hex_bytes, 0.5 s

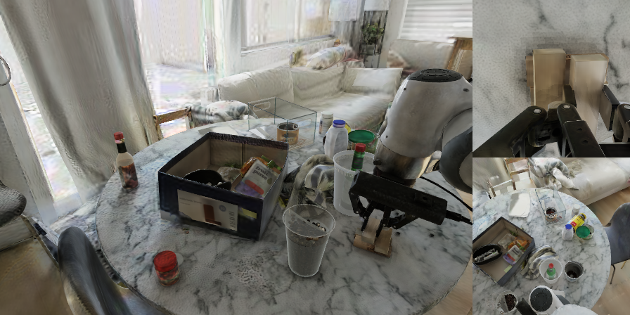R 282 447 508, -6 99 12, -84 -12 53, 26. Camera 491, -2 46 89, 100 3 0

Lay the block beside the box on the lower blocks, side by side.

80E81C83C7FB8077FDFF2
